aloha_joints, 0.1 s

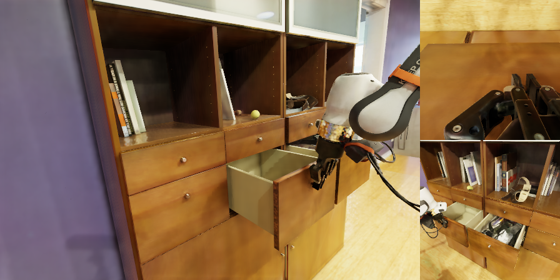R joints 27 -15 -23 -163 -16 162 9, 415 63 159, 23 4 -97, -19 98 0, 14. Camera -10 614 474, 90 -39 -22, -41 -91 -8
[0.478, -0.266, -0.395, -2.840, -0.279, 2.828, 0.159, 0.15]

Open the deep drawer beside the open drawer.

[0.451, -0.308, -0.383, -2.882, -0.310, 2.810, 0.174, 0.00]
